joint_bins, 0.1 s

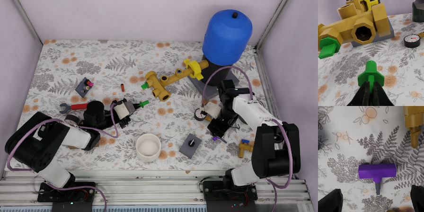R joints 7 85 53 -58 0 -42, 234 -282 69, -1 -1 -100, 74 -67 0, 66. L joints -29 93 21 61 28 22, 299 51 135, 54 -83 -17, -83 -48 -28, 5. Camera -161 4 956, 49 -4 -87, -1 -100 4

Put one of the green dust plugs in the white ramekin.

128 128 128 128 128 128 185 122 114 134 96 119 129 0
